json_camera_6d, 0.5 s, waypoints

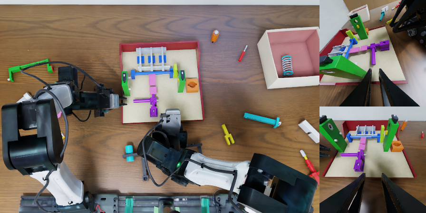R 27 47 861, -3 -61 79, 100 -3 1, 35. L -121 -17 888, 88 0 48, 4 100 -8, 16. Camera 900, 0 -32 -95
{"right": {"position": [0.027, 0.047, 0.861], "rotation": [-0.022, -0.788, -0.615, 0.999, -0.034, 0.007], "gripper": 0.035}, "left": {"position": [-0.121, -0.017, 0.888], "rotation": [0.478, -0.089, -0.874, 0.044, 0.996, -0.078], "gripper": 0.016}}

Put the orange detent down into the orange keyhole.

{"right": {"position": [0.025, 0.045, 0.858], "rotation": [-0.012, -0.788, -0.615, 1.000, -0.025, 0.012], "gripper": 0.036}, "left": {"position": [-0.122, -0.019, 0.887], "rotation": [0.479, -0.082, -0.874, 0.043, 0.997, -0.069], "gripper": 0.016}}
